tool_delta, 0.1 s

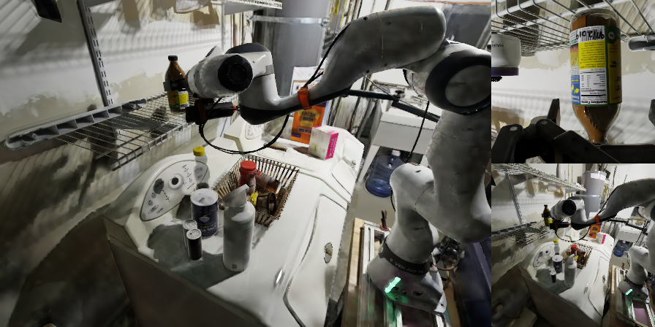R -183 193 768, -49 28 83, -86 0 -51, 88. Camera 620, 3 52 85, 100 -5 0

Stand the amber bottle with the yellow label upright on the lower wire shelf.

done
